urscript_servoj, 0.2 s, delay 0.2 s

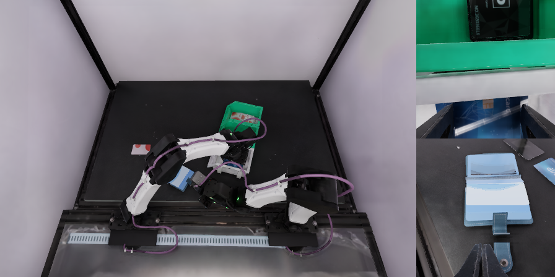R joints 79 92 31 24 16 12, 120 66 72, 42 70 -58, 86 -51 0, 0. L joints -59 127 97 -44 -9 -39, 274 -101 48, 28 -16 -95, -32 -94 7, 53. Camera -182 -3 965, 51 3 -86, 2 -100 -2
servoj([1.3801, 1.5990, 0.5355, 0.4230, 0.2737, 0.2027]) # right
rq_move(255) # right
servoj([-1.0227, 2.2109, 1.6953, -0.7623, -0.1554, -0.6856]) # left
rq_move(99) # left

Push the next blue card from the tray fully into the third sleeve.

servoj([-1.0217, 2.1515, 1.7920, -0.9026, -0.1551, -0.6850]) # left
rq_move(111) # left
